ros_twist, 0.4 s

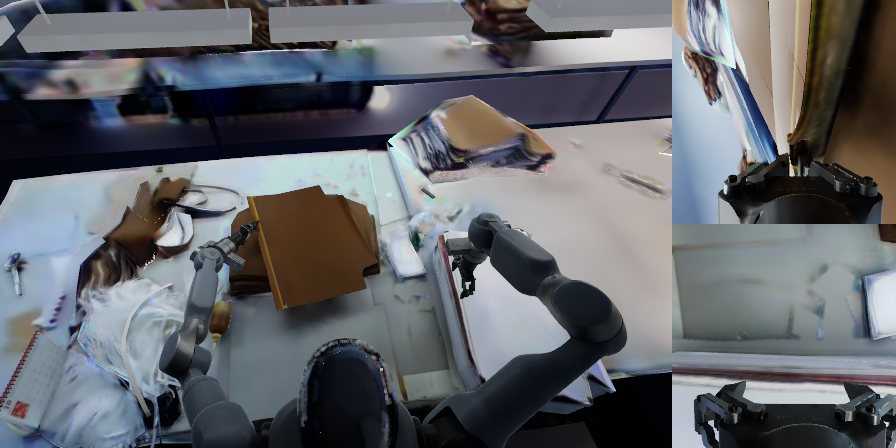R 492 -420 189, -1 -1 -100, 100 1 -1, 103. L 838 291 115, 85 -42 -32, -13 42 -90, 10. Camera -88 30 1252, 63 -4 -78, -4 -100 2

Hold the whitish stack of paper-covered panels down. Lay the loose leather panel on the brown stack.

right_twist: {linear: {x: 0.000, y: 0.000, z: 0.000}, angular: {x: 0.00, y: 0.00, z: 0.00}}
right_gripper: {position: 0.103}
left_twist: {linear: {x: 0.035, y: 0.013, z: -0.002}, angular: {x: 0.00, y: 0.00, z: 0.14}}
left_gripper: {position: 0.000}
